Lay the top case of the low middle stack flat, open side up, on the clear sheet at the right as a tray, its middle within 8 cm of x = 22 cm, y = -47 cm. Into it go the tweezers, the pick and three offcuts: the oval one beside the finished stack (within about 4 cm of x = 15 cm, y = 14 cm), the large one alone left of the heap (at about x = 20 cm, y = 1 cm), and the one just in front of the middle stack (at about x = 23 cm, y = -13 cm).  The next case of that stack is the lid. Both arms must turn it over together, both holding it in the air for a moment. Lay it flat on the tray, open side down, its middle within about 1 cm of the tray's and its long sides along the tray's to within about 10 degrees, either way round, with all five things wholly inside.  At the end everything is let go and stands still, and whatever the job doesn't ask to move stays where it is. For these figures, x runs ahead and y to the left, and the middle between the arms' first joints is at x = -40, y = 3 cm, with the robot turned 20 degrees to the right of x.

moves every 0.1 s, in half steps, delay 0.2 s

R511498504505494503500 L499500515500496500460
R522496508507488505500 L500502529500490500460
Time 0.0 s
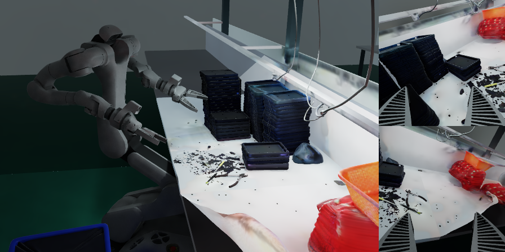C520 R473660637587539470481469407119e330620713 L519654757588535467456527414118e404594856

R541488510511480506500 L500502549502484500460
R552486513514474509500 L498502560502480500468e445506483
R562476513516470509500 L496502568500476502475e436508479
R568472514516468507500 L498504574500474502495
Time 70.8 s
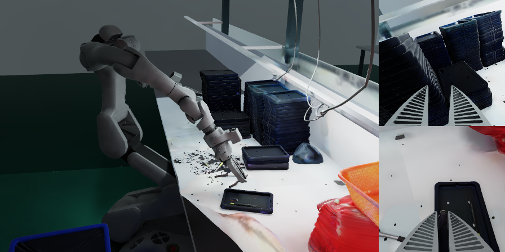C520 R558692611556582487478500402018e438580613 L518656800592536513502530405041e373603837

R494534464
R496536480
R498538490
R497538495
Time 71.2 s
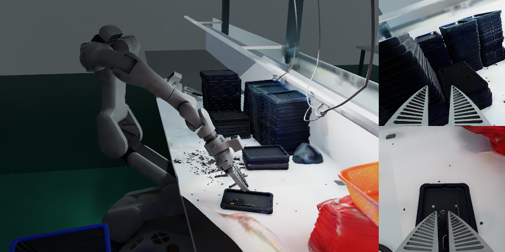C520 R558697603556582487478500402018e437583613 L518656800592536513502530405041e373603837

R497532497500498500500e498526502
R500524498e496524501
R496522501
R496518501
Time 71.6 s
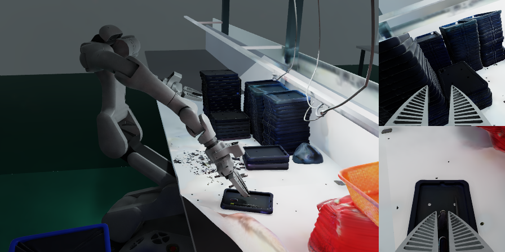C520 R558702601556582487479499402018e438587614 L518656800592536513502530405041e373603837

R498516502
R503514503
R501514506
R501512506
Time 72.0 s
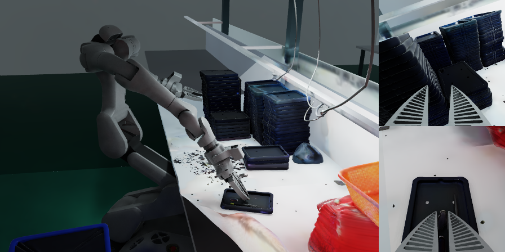C520 R558705600556582487479499402018e438590615 L518656800592536513502530405041e373603837

R501508506
R501504506
R501502506
R501502506
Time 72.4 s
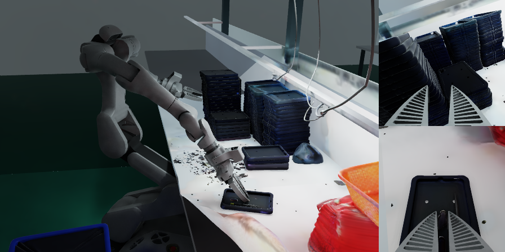C520 R558706600556582487479499402018e438591615 L518656800592536513502530405041e373603837

R501502506
hold
hold
hold
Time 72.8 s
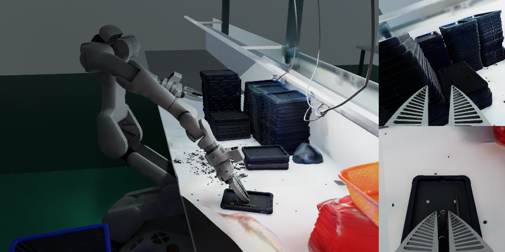C520 R558707601556582488479500402018e439591615 L518656800592536513502530405041e373603837

hold
R500500500500500500516
R500500500500500500516
R496488501500498500511
R493474504
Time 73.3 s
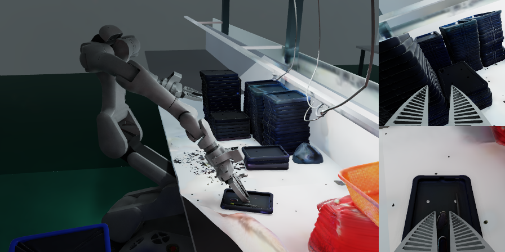C520 R558707601556582488479500402026e438591615 L518656800592536513502530405041e373603837

R491458516
R485454526500498498500
R488468548500496498500
R491480555499496496500
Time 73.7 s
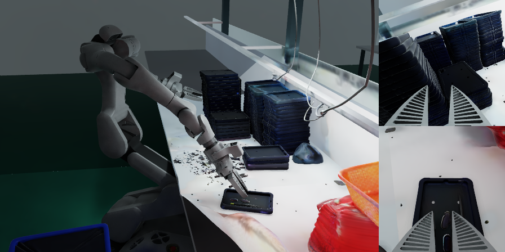C520 R557701606557582490481501402032e436587613 L518656800592536513502530405041e373603837

R495490564499494496500e486504493
R496494566499494496500e489510494
R490504568500494498500
R488506568500492498500
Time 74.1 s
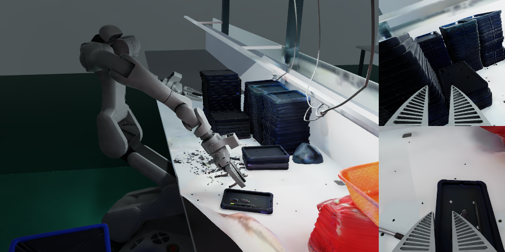C520 R557697618560580492485501401032e434585611 L518656800592536513502530405041e373603837

R495498571499492496500
R495500571499494496500
R495500573500494498500
R496500575500492498500e503522503
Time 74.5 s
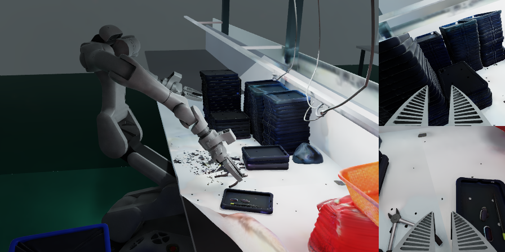C520 R556697632562578494490501400032e434586612 L518656800592536513502530405041e373603837

R496500575499492496500e501526504
R482512569500494500500
R486510568500494500500
R496498575499494496500
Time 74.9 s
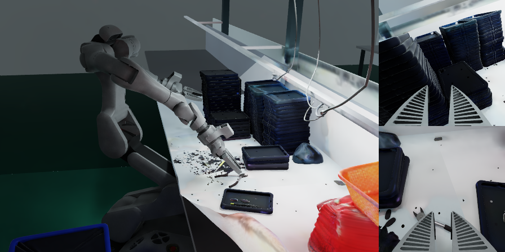C520 R555697647564577497495500400032e436589613 L518656800592536513502530405041e373603837

R494500575499492496500
R494502575501492496500e508524510
R495502573500492498500e509528512
R487508572500494500500
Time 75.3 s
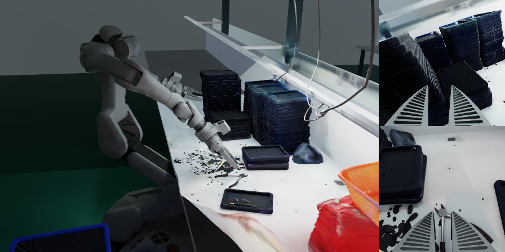C520 R555696661567574501501501400032e438591615 L518656800592536513502530405041e373603837

R485508573500492498500
R491504573499492496500
R496502575500494498500
R496504577500494498500
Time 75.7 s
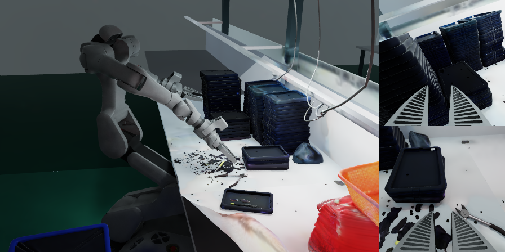C520 R554696674568573504505500400032e441595618 L518656800592536513502530405041e373603837

R511520561500494498500e521534530
R521532542e519538533
R514536519
R513532514
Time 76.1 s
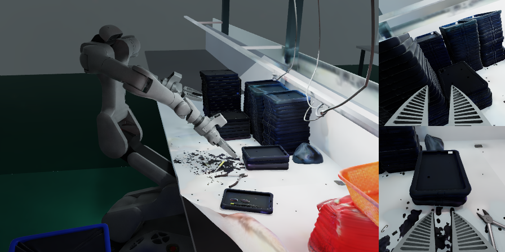C520 R557698687570571506508500400032e445600623 L518656800592536513502530405041e373603837

R518526506
R515524503
R511520502
R509518502
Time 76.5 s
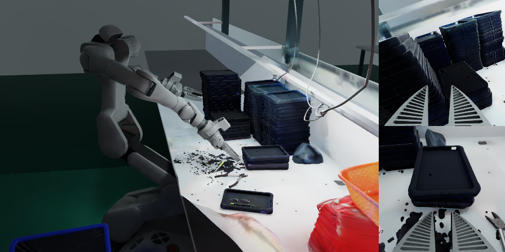C520 R561703689569572506509500400032e448604628 L518656800592536513502530405041e373603837

R507514503
R504512501
R504512501
R504512501
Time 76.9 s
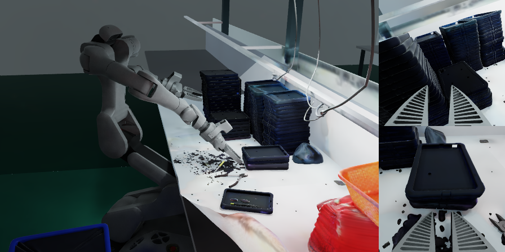C520 R563705689569572506509500400032e449605630 L518656800592536513502530405041e373603837

R504510501
R504508501
R500506500
R498504500
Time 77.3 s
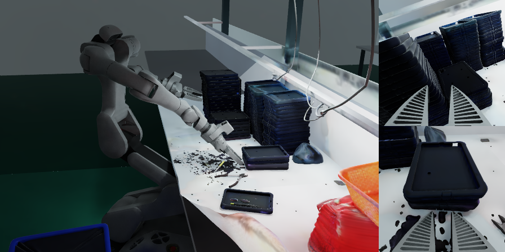C520 R564707689569572506509500400032e449606631 L518656800592536513502530405041e373603837

R498502500
hold
R498502500
R498502500
hold
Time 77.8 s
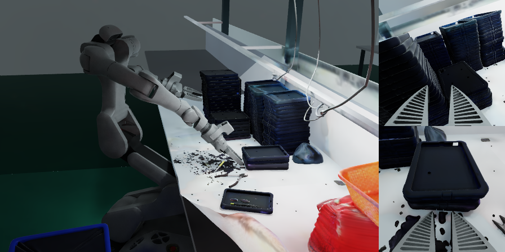C520 R564707689569572506509500400032e449607631 L518656800592536513502530405041e373603837

R498502500
R498504500
R500506500
R500506500
R500504500
R500504500
R500502500500498498490
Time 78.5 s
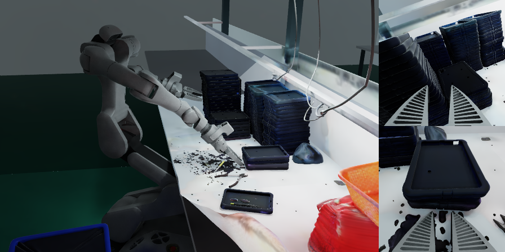C520 R564708689569572506509500400032e450607631 L518656800592536513502530405041e373603837

R500502500500498500490
R498502498500500500495
R497504495
R499502496
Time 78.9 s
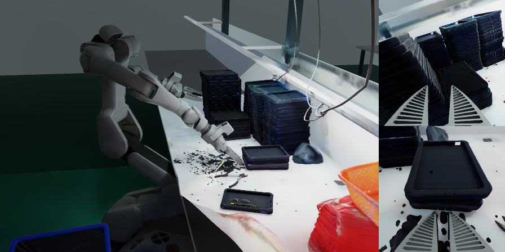C520 R564708690569572507510500401021e449607631 L518656800592536513502530405041e373603837

hold
R500500498500500500487
R500500498500500500487
R500500498500500500495
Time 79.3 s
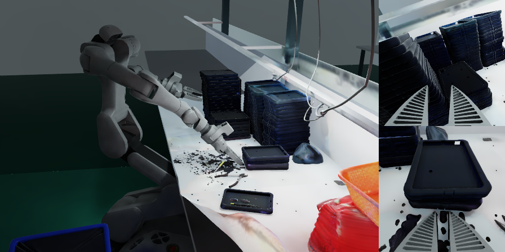C520 R564708690569572507510500400014e449607631 L518656800592536513502530405041e373603837

hold
hold
hold
R496496499
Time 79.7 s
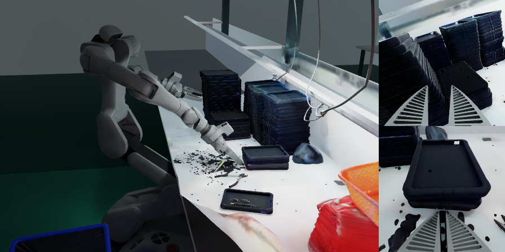C520 R564708689569572507510500400009e449607631 L518656800592536513502530405041e373603837

R490490500
R485480495
R483470489
R485458477
R485452468
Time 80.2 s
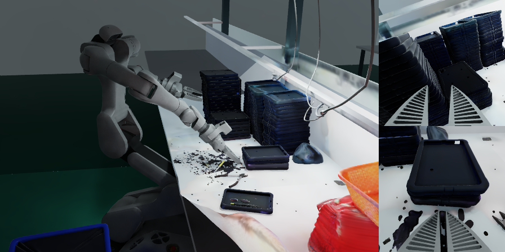C520 R560706689569572507510500401009e448605628 L518656800592536513502530405041e373603837

R490452461
R491456459
R496472474e484492481
R500488490e490504494
